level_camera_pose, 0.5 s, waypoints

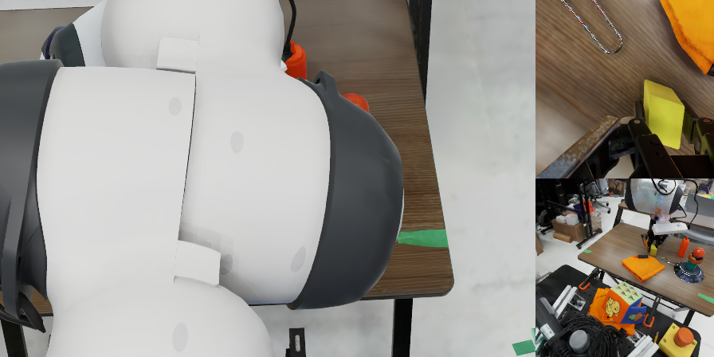R -102 906 549, 0 100 0, -71 0 -71, 35. Camera 930, 0 88 47, 100 0 0
R474727387500600500429500429035

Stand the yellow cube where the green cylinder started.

R474726387500600500429500429054
